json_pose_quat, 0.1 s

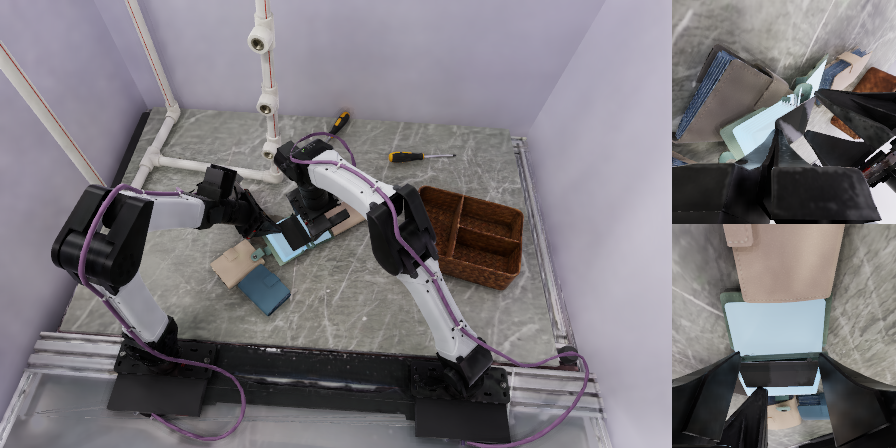R 341 42 49, 14 -10 -98, -81 -58 -6, 79. L 323 121 48, 41 -55 -73, 44 -59 68, 0. Camera -180 -46 910, 52 2 -85, 7 -100 2
{"right": {"position": [0.341, 0.042, 0.049], "rotation": [0.013, 0.886, -0.456, 0.087], "gripper": 0.079}, "left": {"position": [0.323, 0.121, 0.048], "rotation": [0.348, 0.883, 0.293, 0.115], "gripper": 0.000}}

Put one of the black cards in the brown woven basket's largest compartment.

{"right": {"position": [0.341, 0.044, 0.047], "rotation": [0.011, 0.886, -0.457, 0.083]}, "left": {"position": [0.319, 0.124, 0.043], "rotation": [0.340, 0.886, 0.295, 0.109]}}
